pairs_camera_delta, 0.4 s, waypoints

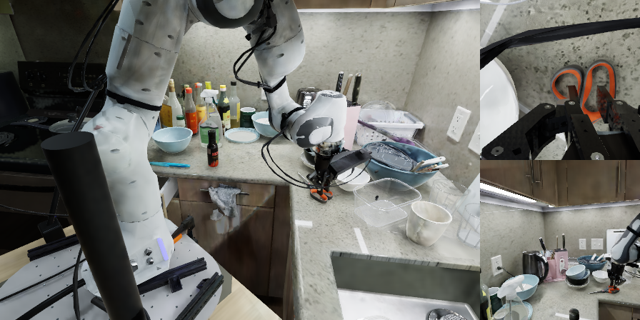R 286 102 890, 13 81 57, -87 36 -33, 26. Camera 544, 0 -88 -47

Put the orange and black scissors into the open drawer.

position x=+2 y=+14 z=+11 rotation rx=+0.3 ry=-0.1 rz=+1.2 grip=-1
